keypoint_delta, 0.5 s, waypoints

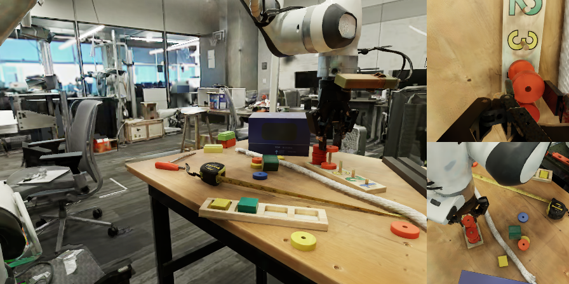R 294 161 675, 0 100 0, -96 0 -27, 36. Camera 233, 0 21 98, 100 2 0

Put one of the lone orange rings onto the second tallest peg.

R500510501466499490535499510
